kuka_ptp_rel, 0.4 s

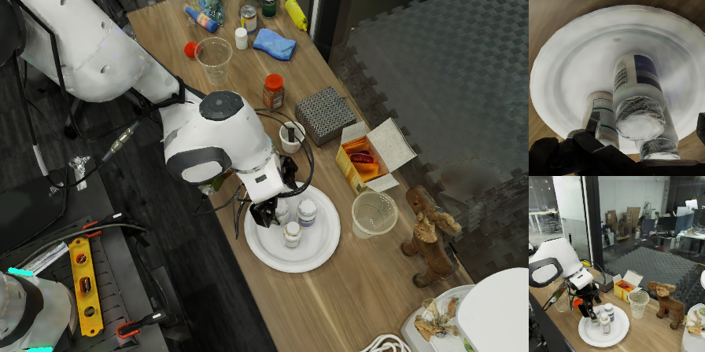R joints 54 43 -40 -134 37 173 38, 546 7 72, 23 -27 -93, 79 62 1, 81. Camera 364 -270 948, 18 38 -91, 90 -43 0

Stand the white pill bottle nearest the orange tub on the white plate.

PTP_REL {A1 17.90, A2 -6.18, A3 -18.51, A4 -6.18, A5 -5.69, A6 -6.56, A7 3.05}
GRIP(80.8)
